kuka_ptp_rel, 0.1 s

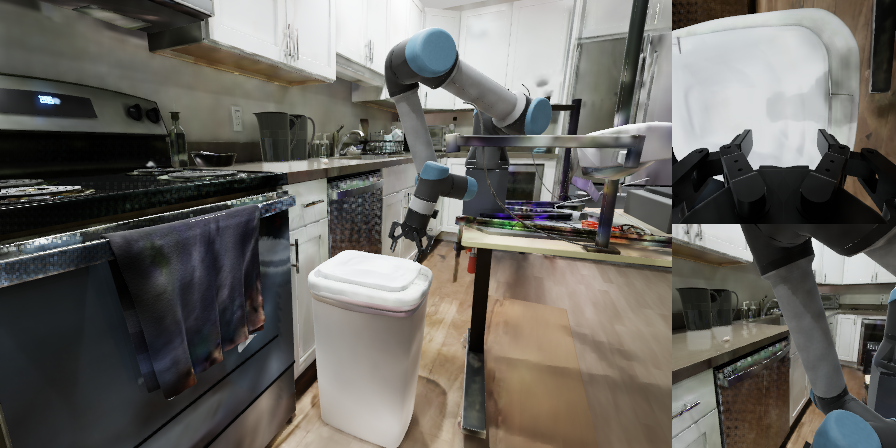R joints -137 -21 134 -214 -103 137, 230 324 -259, 29 -3 -96, -95 9 -29, 70. Camera 40 1386 87, 37 -90 -23, -93 -37 -1

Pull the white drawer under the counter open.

PTP_REL {A1 -1.55, A2 -1.01, A3 -0.40, A4 -1.03, A5 -1.36, A6 -2.09}
GRIP(61.6)
